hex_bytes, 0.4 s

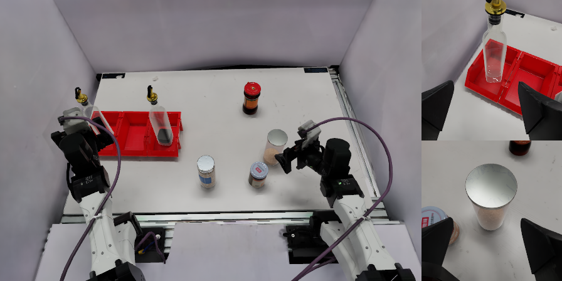R 229 797 453, -54 33 77, 82 -1 57, 86. L -412 695 465, -41 19 89, 91 0 41, 85. Camera 952, -3 85 52, 100 4 0

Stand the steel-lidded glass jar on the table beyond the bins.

71E7EBA0881F7E980400C80080080080080080000C
